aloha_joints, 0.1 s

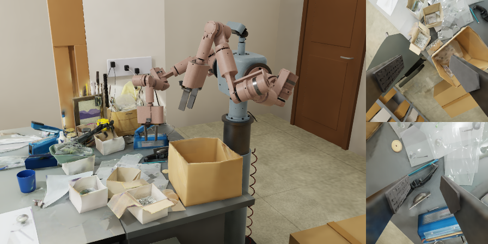R joints -27 85 40 -69 55 99 -7, 487 -98 134, 6 22 -97, 82 -57 -8, 51. L joints -26 56 134 91 77 137 -23, 458 383 464, 30 -4 -95, -66 -73 -18, 82. Camera 942 1678 899, -32 -88 -34, -94 34 0
[-0.451, 0.977, 2.346, 1.591, 1.343, 2.396, -0.405, 1.00, -0.464, 1.485, 0.698, -1.201, 0.965, 1.725, -0.116, 0.62]

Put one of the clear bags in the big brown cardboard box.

[-0.451, 0.970, 2.345, 1.592, 1.344, 2.397, -0.400, 1.00, -0.449, 1.544, 0.537, -1.097, 1.046, 1.524, -0.230, 0.62]
